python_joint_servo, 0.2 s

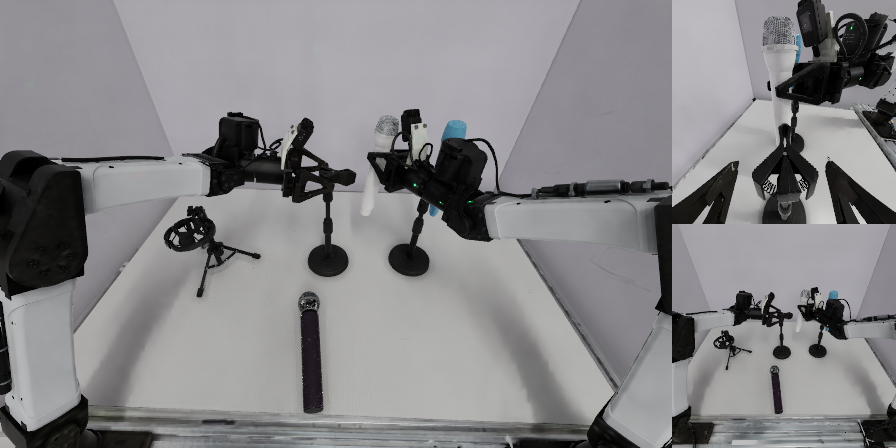R joints 33 105 71 35 -6 8, 468 -81 304, 78 62 2, -62 77 14, 34. L joints -26 116 93 6 51 13, 441 33 270, 19 -96 -20, -98 -19 0, 88. Camera -90 6 592, 76 0 -65, 2 -100 1
right.servo_j([0.568, 1.825, 1.238, 0.612, -0.102, 0.146])
right.gripper.move(0.034)
left.servo_j([-0.462, 2.024, 1.626, 0.105, 0.891, 0.231])
left.gripper.move(0.088)

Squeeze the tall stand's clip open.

right.servo_j([0.580, 1.820, 1.230, 0.621, -0.090, 0.143])
right.gripper.move(0.000)
left.servo_j([-0.462, 2.024, 1.626, 0.105, 0.891, 0.230])
left.gripper.move(0.052)
